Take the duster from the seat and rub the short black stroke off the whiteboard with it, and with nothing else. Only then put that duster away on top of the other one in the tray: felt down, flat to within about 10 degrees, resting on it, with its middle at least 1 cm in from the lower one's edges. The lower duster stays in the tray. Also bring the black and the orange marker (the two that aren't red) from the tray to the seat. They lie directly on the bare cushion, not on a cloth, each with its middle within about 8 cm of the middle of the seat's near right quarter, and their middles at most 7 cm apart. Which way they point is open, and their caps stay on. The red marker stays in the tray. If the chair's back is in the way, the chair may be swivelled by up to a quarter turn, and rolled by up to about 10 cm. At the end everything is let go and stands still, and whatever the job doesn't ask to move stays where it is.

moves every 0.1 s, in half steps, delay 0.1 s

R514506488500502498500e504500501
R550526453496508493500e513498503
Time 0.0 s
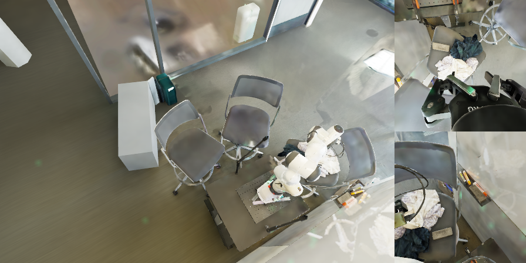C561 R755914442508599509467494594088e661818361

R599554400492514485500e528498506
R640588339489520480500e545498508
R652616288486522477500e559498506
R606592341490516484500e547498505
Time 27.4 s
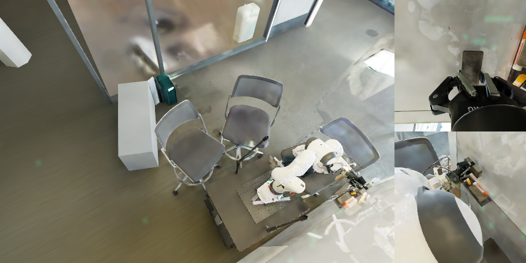C561 R827922347550501413500600502051e709837396

R499518515497508497490
R499518515497508497490
R501518514495506497490
R503514512495506497490
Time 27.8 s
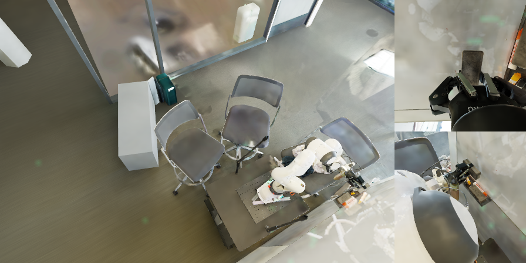C561 R826924349549501413500600502051e709838398

R504510507495506497490
R505508505497506497490
R505508503497506497490
R505506503498508499490
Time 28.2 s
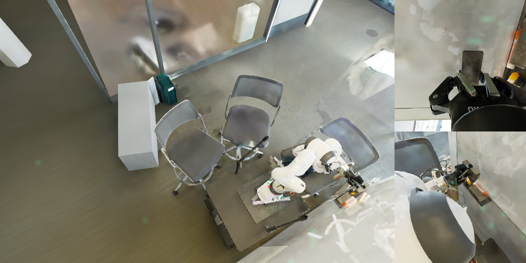C561 R825924349550501413501600501051e709838399

R505506503498508499490
R507506504498506499490
R507506504
R506504501
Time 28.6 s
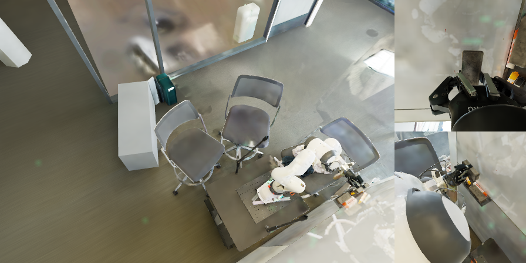C561 R826925350547500412502600501051e710840400

hold
hold
R499498496
R499498496
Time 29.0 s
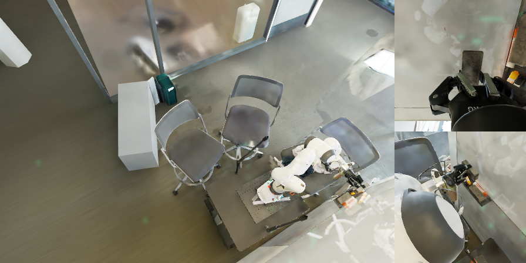C561 R826925350547499412502600500051e711841401

R497498497
hold
hold
hold
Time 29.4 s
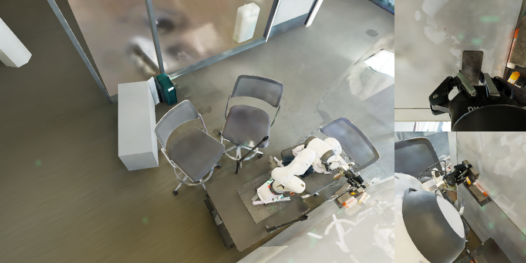C561 R826925350547499412502600500051e711841400

hold
R487508499514500509490
R478516495528500516490
R469526491542500521490
R462528487549500525490
R457530486552500527490
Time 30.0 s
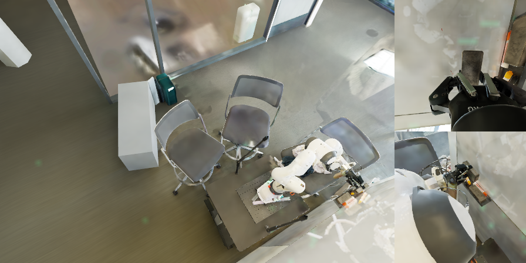C561 R825928349545514412495599513051e709836395

R454532487552500527490
R453536491552500527490
R451538493552498527490
R452540495551498525490
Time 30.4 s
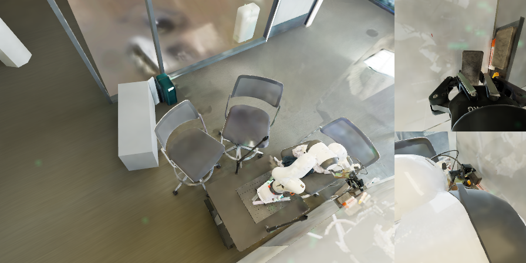C561 R820931347540541418483591537051e704829384

R452538495551498525490
R452540495551500525490
R452538495551500525490
R453542493549498525490
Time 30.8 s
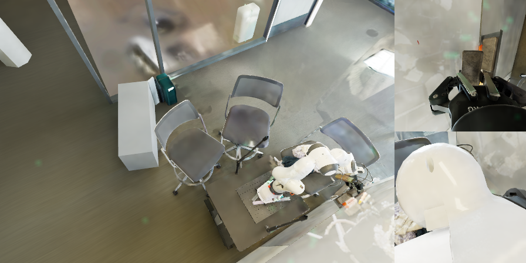C561 R815936345532565431472576559051e699825374

R454546488549498523490
R453552485549498523490
R454554480548498521490
R456556478548498521490
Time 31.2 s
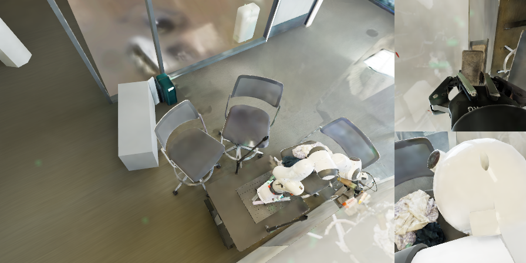C561 R809941343522584450464555576051e697823368

R459554477544498518490
R467544483534500512490
R476540487520500505490
R482538494511500502490
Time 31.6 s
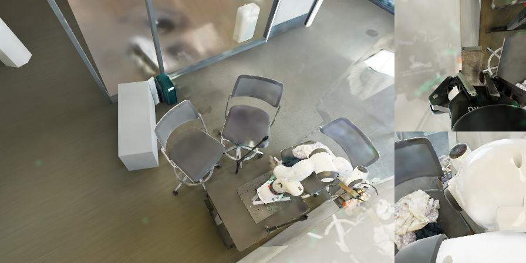C561 R805947339515593467460536584051e697823365

R483540496
R487536497
R491536496
R496536493
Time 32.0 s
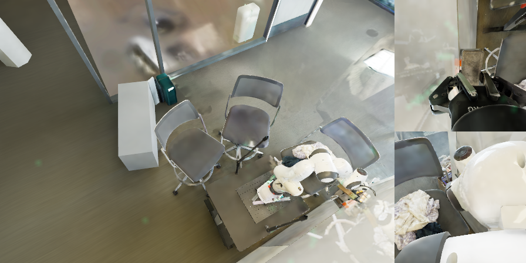C561 R803949339515594469459534585051e697823365

R498536492
R498538492
R500538492
R501532494
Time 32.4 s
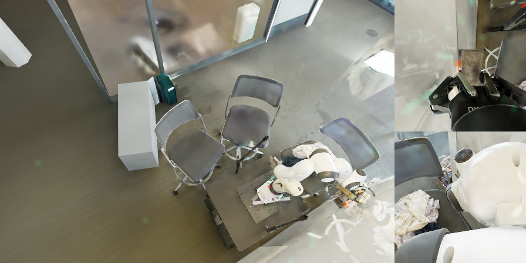C561 R803952339515594469459534585051e698823365

R501528494
R501524494
R501520494
R500520492
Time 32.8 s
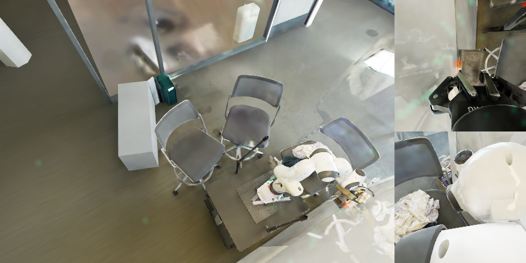C561 R803953339515594469459534585051e699823366

R500520492
R499518494
R499514496
R500506498
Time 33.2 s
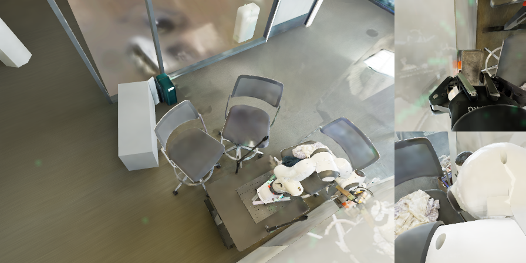C561 R803955339515594469459534585051e700824366

hold
hold
R500496498
R500496500
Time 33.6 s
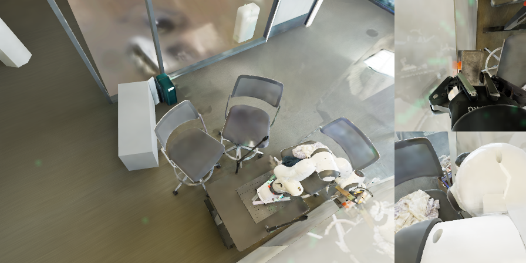C561 R803956338515594469460534585051e701824367

R500496502
R500496502
R500496502
R500496502
R500496502
R500496502
R499496502
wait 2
